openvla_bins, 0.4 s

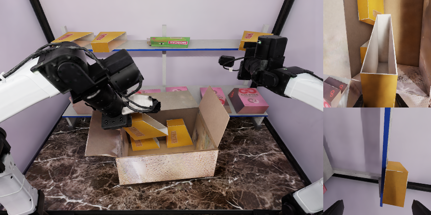R 330 -197 668, 13 -49 86, -1 -87 -50, 84. L -101 35 503, 20 39 90, 10 90 -42, 31. Camera 653, -1 -76 -65

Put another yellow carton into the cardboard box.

139 124 132 139 135 130 240 128 128 128 128 128 128 81
